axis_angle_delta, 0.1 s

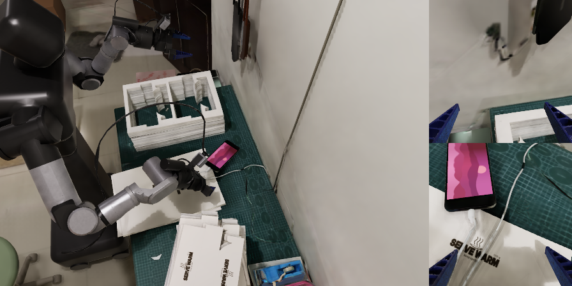R 470 -289 61, 59 25 -77, 49 -87 10, 103. L 537 212 310, 95 -16 -27, -16 -99 1, 103. Camera 366 -827 1201, 14 52 -84, 96 -26 0

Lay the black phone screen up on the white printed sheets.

right position: 5.4 -0.3 0.7; rotation: -0.67 0.28 -0.69 2.9; gripper: 10.3
